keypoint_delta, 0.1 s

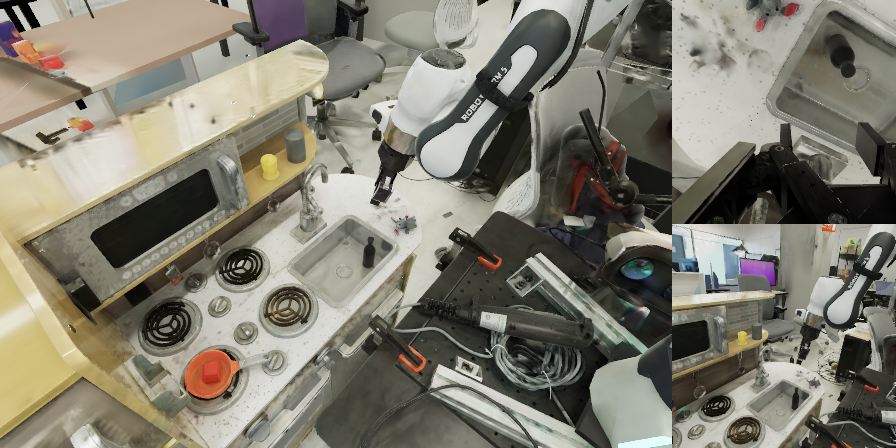R 96 587 614, -21 97 13, -24 8 -97, 51. Camera 755, 0 75 66, 100 0 0

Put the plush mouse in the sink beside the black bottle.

R519520517504505486518502492
